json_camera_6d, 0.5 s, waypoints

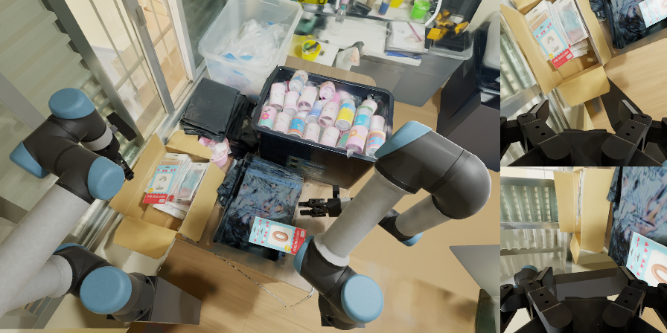R 209 174 1160, -96 8 25, 26 49 83, 80. L -388 5 852, -2 49 87, 73 60 -32, 85. Camera 1362, 0 -50 -87
{"right": {"position": [0.209, 0.174, 1.160], "rotation": [0.061, -0.866, 0.496, 0.255, 0.494, 0.831], "gripper": 0.080}, "left": {"position": [-0.388, 0.005, 0.852], "rotation": [0.684, -0.631, 0.365, 0.729, 0.604, -0.323], "gripper": 0.085}}

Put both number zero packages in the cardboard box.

{"right": {"position": [0.295, 0.288, 1.290], "rotation": [0.012, -0.867, 0.498, 0.258, 0.484, 0.836], "gripper": 0.080}, "left": {"position": [-0.388, 0.005, 0.852], "rotation": [0.684, -0.632, 0.365, 0.729, 0.603, -0.322], "gripper": 0.085}}
